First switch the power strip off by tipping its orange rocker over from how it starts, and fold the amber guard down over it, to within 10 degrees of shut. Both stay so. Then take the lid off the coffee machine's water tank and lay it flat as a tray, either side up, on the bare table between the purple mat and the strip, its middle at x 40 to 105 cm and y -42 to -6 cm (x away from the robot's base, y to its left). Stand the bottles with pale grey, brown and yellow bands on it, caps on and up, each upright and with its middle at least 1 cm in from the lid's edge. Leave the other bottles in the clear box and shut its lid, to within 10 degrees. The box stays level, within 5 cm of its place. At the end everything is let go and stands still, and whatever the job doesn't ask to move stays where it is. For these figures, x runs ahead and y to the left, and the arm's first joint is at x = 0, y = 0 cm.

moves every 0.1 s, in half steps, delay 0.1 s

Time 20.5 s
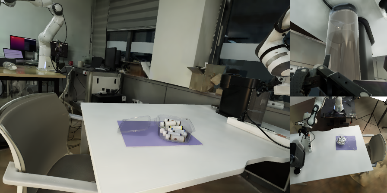C511 R674520475519569570403503524089e611429345

R522476552508520501500
R516478544507516499500
R510478541507512499500
R508478535504510499500
R507478531504510499500
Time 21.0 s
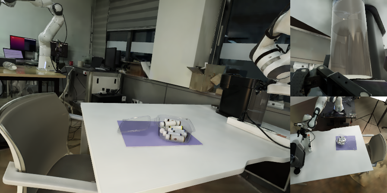C511 R677519481525566571406500533089e608436349

R506478529504510499500
R503480529504508499500
R502480527502508499500
R499482521
R497482515
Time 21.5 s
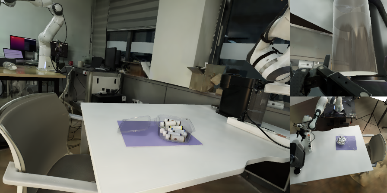C511 R678518484528565571407500538089e607439350

R493484514
R495484509
R496484508
R494484508
R492488506
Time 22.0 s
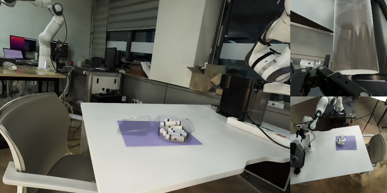C511 R679517485530564571408501538089e606441351

R491492505
R493498501
hold
hold
hold
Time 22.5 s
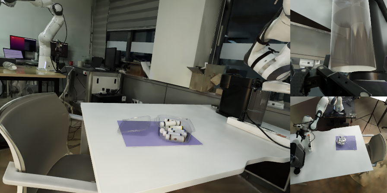C511 R678516486529565570408500538089e605441351

hold
hold
R506496513
R513494528
R517492540
R517494546
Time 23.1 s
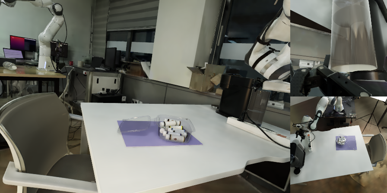C511 R679515487528566570407499538089e605442351

R510502541
R506506539
R505506537
R503504532
R504504530
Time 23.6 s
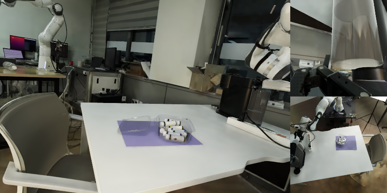C511 R681515492529566569408500538089e606448353

R503502529
R503502526
R504502527
R506504529
R506504526
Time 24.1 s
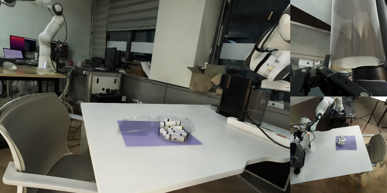C511 R682515495529566569408500539089e608453353

R505504522
R504504517
R501502514
R500502513
R500502510
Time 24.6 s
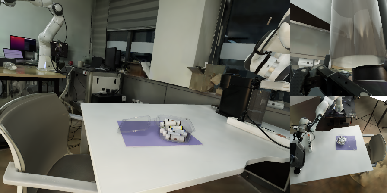C511 R682515496529565570408500538089e609456353

R501502507
R499502506
hold
hold
hold
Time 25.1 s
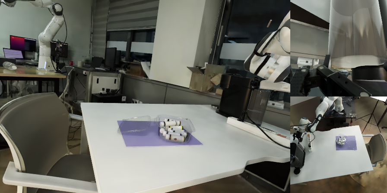C511 R682515497529565570407500538089e609458353

hold
hold
hold
R500500497500500500460
R500500497500500500460
R500500497500500500460
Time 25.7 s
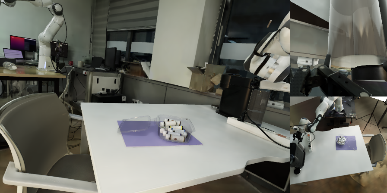C511 R682515498529565571407500538087e610458353

R500502497500500500460
R500502497500500500460
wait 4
R499488496
R499476493
R499458477
R501442460
R486440436500494500490
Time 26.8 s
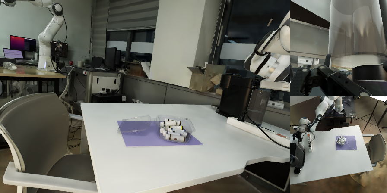C511 R683511496529564571407501538087e609452352

R473444414500488500490
R460458411500484503490
R441474403498480504490
R432486398497476503490
R428492391496474501490
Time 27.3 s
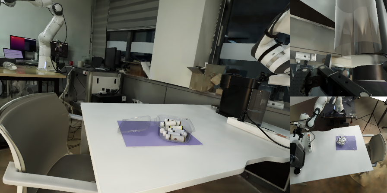C511 R678507484522563574404500528087e610433346

R444492404496478501490
R444498407496478501490
R442506408497478500490
R438514406499476498490
R454512419499482498490
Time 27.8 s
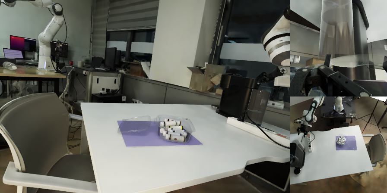C511 R666509472509564576401499512087e615420337

R455514423499482498490
R452520426499482498490
R440526425499480498490
R452520439500482500490
R452520439500482500490
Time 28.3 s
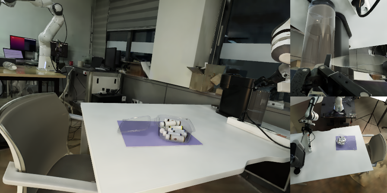C511 R655515463501565576400500500087e618414332

R450520440501480502490
R444524435501478502490
R457516445501484502490
R456516443503484503490
R451518444504484502490
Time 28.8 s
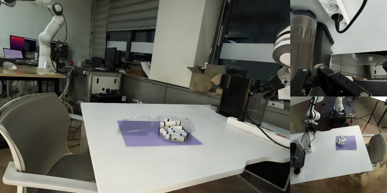C511 R643522454489566575401500485087e618410328

R445522439504480502490
R460514448503486500490
R460514448503484500490
R455514449504484502490
R447518445504482502490
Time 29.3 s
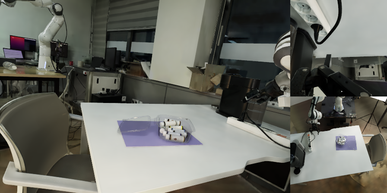C511 R632529447479566572404500472087e617408327

R461512452504486502490
R461514452504486502490
R458514452506484501490
R450518448506482501490
R463512458506488501490
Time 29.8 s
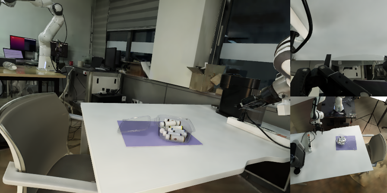C511 R619537437468566568409499458087e616407326

R462512457506488501490
R459512456506486501490
R451516453506482501490
R464510462503488500490
R461514462503486500490
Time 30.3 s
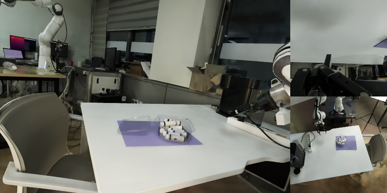C511 R608543429459565564415498447087e616407326

R457518463504484499490
R447524458504480499490
R462520467503486497490
R465530470502486499490e483506514
R464540472503486500490e485514523
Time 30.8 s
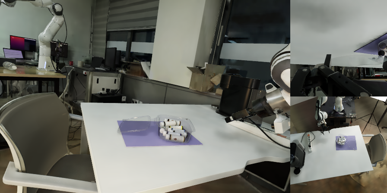C511 R598547422452565559422499438087e615408327

R470546476503486500490
R482562484502492499490
R498568494503496497490
R508564504
R517558514504504499490e495542541
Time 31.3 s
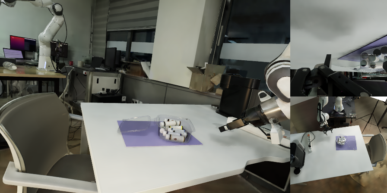C511 R590557415446565553428498430087e614411331

R525552524504506499490e486540540
R526544528504506499490
R524530529505506496490
R524524529506508498490
R526522528506508498490
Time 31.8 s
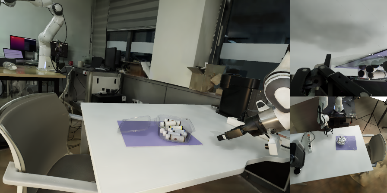C511 R589564415445565553429498430087e613416336

R526520525506508498490e475518523
R528524524503508497490e469520525
R525524524503508497490
R522524526503506497490
R522518526503508497490
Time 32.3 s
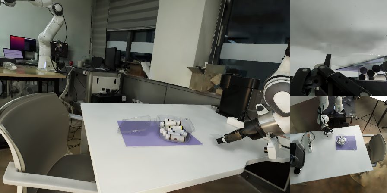C511 R589568415445565553429498430087e610418338

R526512525503508497490e484514516
R528508524503508497514e485512513
R528506524505508496500
R525504524503508497500
R525502524503508497500
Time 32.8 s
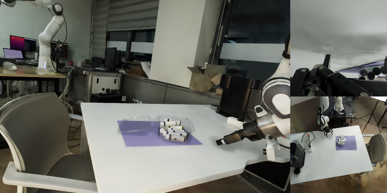C511 R590569415446565554428498430089e609419340

R521504519503506497500
R516504513
R508504506
R501504502
hold
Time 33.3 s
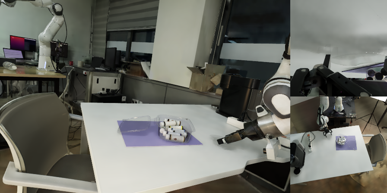C511 R593569418448565556426500432089e608420340

hold
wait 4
R511488488
R521478478
R521452475490492490500
R518424472483486483500e458426452
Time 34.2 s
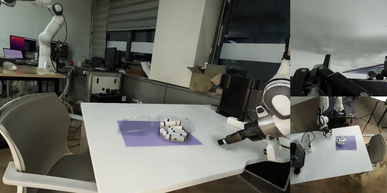C511 R595569417449565556427501432089e607418339

R505402475476480474500e438410440
R492388481469476466500
R466394484471474462500
R452408485474472459500
R439432486480472457500
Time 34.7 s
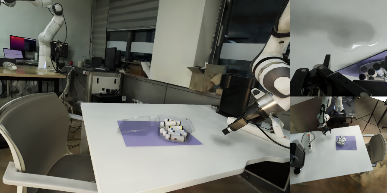C511 R592554418454580538439503420089e597409333

R435450487484472456500
R431464492487470453500
R429468496490470454500
R430466500492470455500
R430464506494470455500
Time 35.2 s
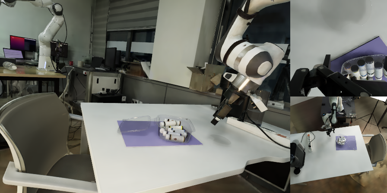C511 R575548418473594521463510408089e581404327

R431462508496470457500
R431462513496470457500
R427464519497470459500
R424468521497470459500
R424480524496470457460
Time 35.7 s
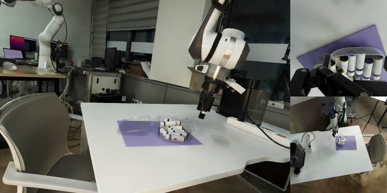C511 R559543419494599514487513402087e566405323

R426492527496470457460
R427506531494470455460
R428516536496468454460
R428524539496468454467e420566517
R432530540497470456476e427570519
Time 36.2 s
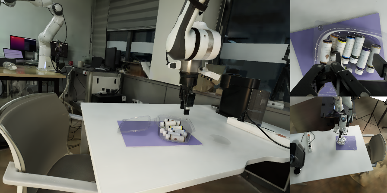C511 R545543421514599511510509401049e554409321

R452526537500478466485
R462522536501482470495
R470518533501486473500
R473514530500486474500
R472510526501488479500
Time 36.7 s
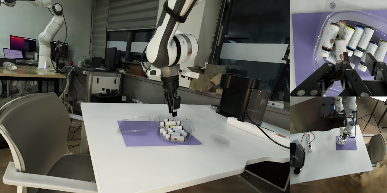C511 R536548423528595511525504403035e545418322

R478508523503492482500
R482506522503494485500
R485506520503494485500
R485506520503494485500
R486506517503494485500
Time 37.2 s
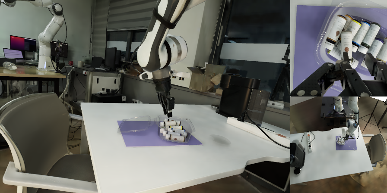C511 R532550425534593512531500405035e541423323

R486506517504494486500
R490504516504496489500
R494500515505498491500
R499498514504500492500
R502496512505502493500
